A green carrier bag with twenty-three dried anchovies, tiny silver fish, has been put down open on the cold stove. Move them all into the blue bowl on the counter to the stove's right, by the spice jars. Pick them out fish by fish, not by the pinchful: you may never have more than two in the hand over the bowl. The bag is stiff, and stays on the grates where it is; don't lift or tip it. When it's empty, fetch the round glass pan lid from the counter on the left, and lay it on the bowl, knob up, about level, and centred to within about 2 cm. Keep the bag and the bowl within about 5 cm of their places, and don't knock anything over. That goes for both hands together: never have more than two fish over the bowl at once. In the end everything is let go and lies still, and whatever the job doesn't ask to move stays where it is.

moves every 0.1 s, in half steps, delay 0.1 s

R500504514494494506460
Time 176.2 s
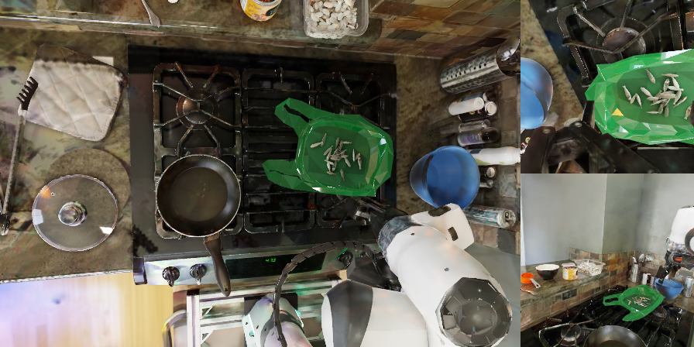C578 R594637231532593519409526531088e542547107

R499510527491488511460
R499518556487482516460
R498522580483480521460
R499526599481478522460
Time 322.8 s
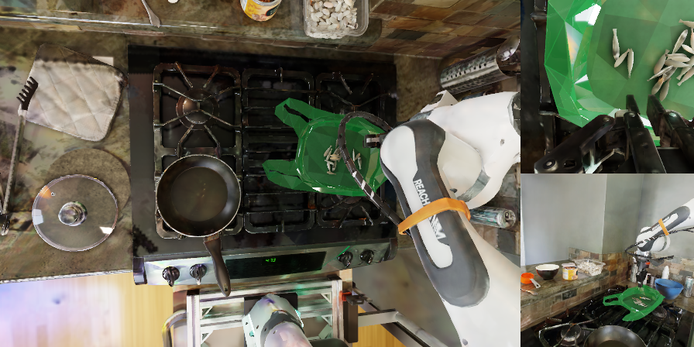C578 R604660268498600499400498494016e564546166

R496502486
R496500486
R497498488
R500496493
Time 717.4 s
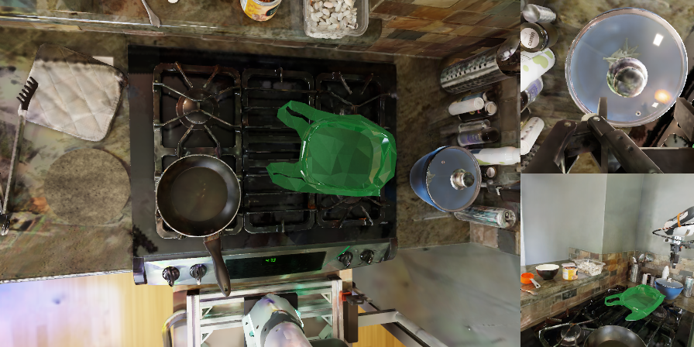C578 R678637244500600500410500456066e583555172

hold
hold
hold
hold
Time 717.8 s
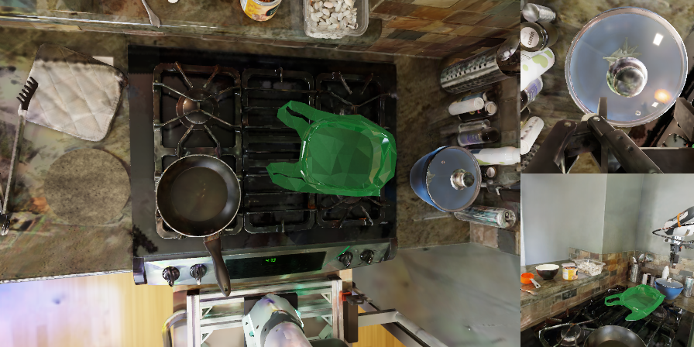C578 R678637244500600500410500456066e583555172

hold
hold
hold
hold
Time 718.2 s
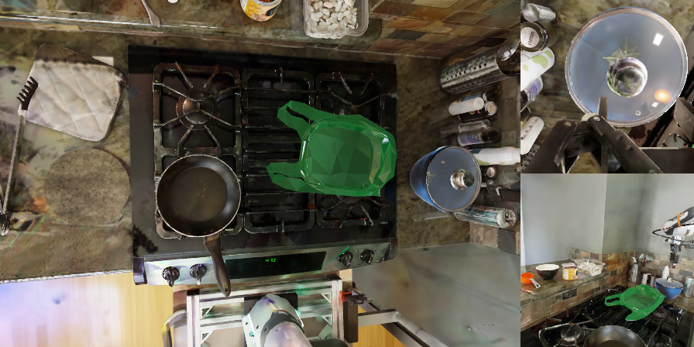C578 R678637244500600500410500456066e583555172

hold
hold
hold
hold
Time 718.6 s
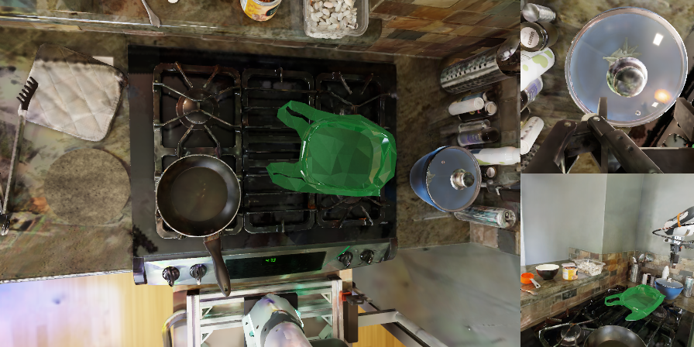C578 R678637244500600500410500456066e583555172

done
